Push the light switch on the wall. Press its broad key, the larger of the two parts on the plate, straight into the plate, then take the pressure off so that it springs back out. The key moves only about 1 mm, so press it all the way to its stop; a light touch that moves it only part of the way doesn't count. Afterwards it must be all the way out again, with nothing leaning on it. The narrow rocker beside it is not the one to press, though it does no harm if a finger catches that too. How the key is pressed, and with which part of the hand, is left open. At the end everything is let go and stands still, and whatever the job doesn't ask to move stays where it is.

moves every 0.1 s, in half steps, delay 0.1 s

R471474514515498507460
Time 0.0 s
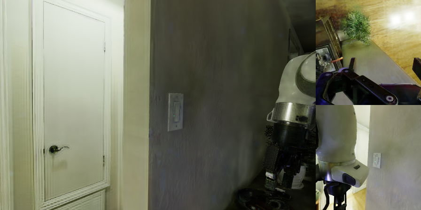C502 R579561360478597491418477448088e657450276

R441450529531496515460
R416426539542494522460
R406412538548494526460
R406406538550494526460
R409406536550496528460
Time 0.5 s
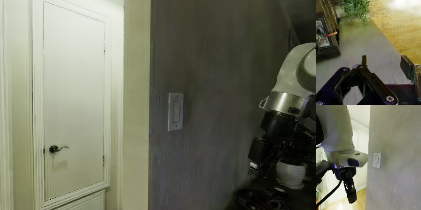C502 R569553366470595507421479442056e657450274

R411408537550496526460
R411410537550496526464
R410410539550496526473
R408412540550496526483
R406416544550494524493
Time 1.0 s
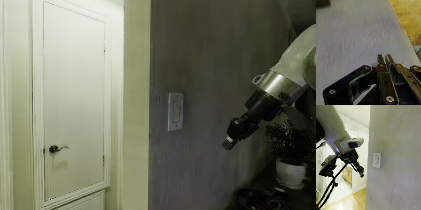C502 R549534375452579537427487433004e656450273

R404420546550494524500
R399420550550494524500
R397416555550496524500
R426440548535498517500
R451466538519500510500
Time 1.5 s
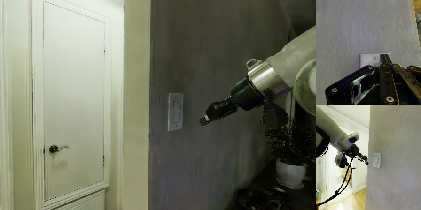C502 R533519381439556557431498428000e649450275

R476482528507500507500
R486486521
R491486515
R491488511
R493490509
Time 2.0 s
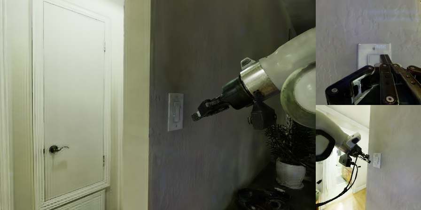C502 R529516384438551559431500428000e643450278

R495496508
R498498504
hold
R496500496
R498500496
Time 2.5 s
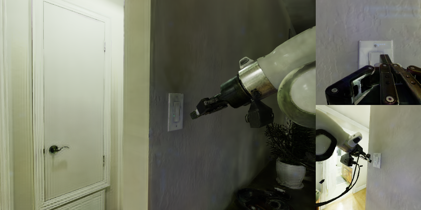C502 R529515386437550560431500428000e643450279

hold
hold
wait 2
R484498519
R471496534
R462496545
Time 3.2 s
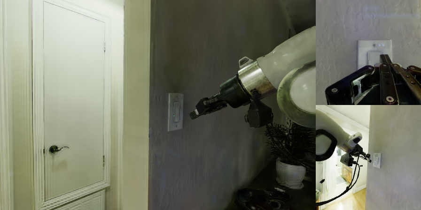C502 R528515386437549560431499428000e642450280

R460500549
R464502545
R469502539
R477502530
R482500525
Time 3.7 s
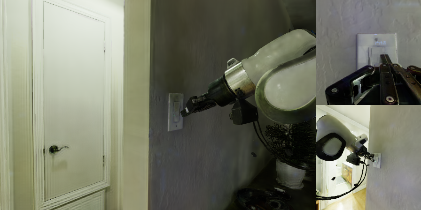C502 R522514392436549560431498428000e637451285

R484502521
R487502517
R489504515501500494500
R491504513499500494500
R493504511499500494500
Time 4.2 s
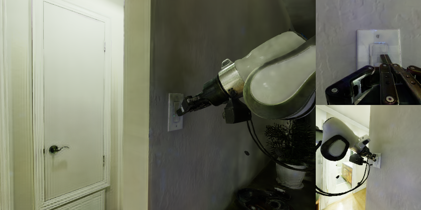C502 R519514395436548560431498428000e635452288

R493504509499500494500
R493504507501498494500
R495504508501498494500
R496504506499500494500
R496504506
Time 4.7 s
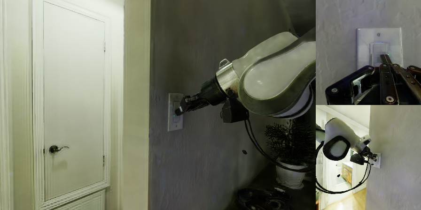C502 R518514396436548560431499428000e634452289

R497504506
R497504506499500494500
R497504506
R498504504
R496504504
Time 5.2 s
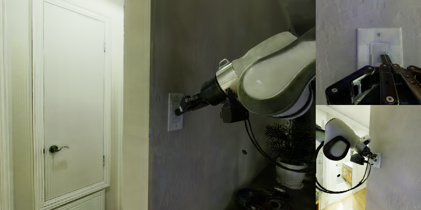C502 R518514396436548560431499428000e634452289

R497504506
R497504506
R498504504
R496504504
R496504504
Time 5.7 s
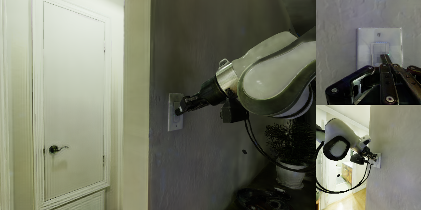C502 R518514396437548561431499428000e633452288

R498504504
R498504504e505500510
R496504504e505500510
R496504504
R496504504
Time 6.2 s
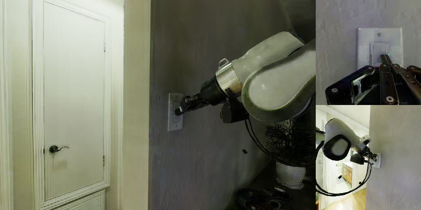C502 R518514396437548561431500428000e633452288

R502506498
R509502491
R517498483
R526498472
R533500465
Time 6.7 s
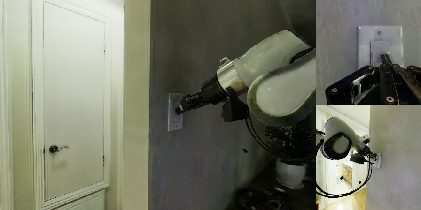C502 R519513396436548560431499428000e635452288

R546498454
R570468434498500496540
R589436417498502496540
R581442427496502496540
R565460441496504496540
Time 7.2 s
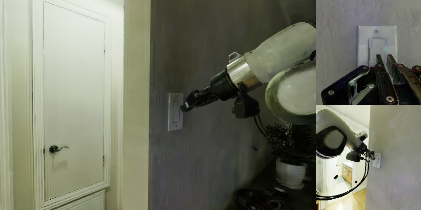C502 R524508390436548560432500427017e641451284

R546488460496502496540
R530508474496502496540
R519516484496502496540
R517514487496502496539
R515506489496502496530
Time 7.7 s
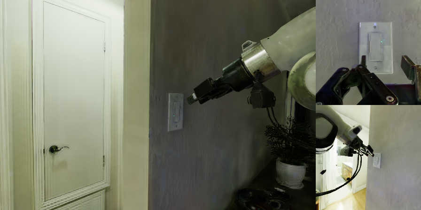C502 R529505385436548560431500427062e648450276

R511500491498500498521
R509496493500500498512
R504496496
hold
hold
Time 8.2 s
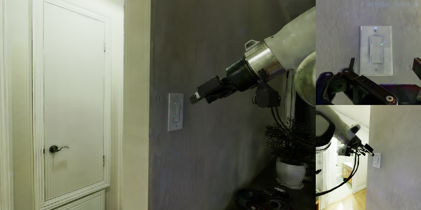C502 R531505384437550560431500428088e650450275

R496502502
R496502502
R496502504
R496502504
R496502504
R496502504
R496502504
R496502504
R496500504
R496498502
R496498502
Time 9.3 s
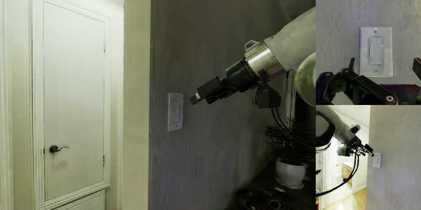C502 R531506384438550560431500428088e650450275

R496496502
R498496502
R498496504
R498496504
R498498504
hold
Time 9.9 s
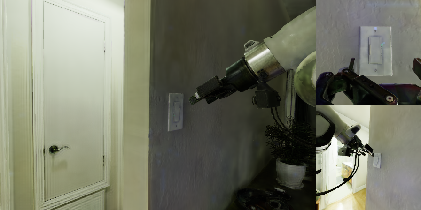C502 R531505384437550560431500428088e650450275

done
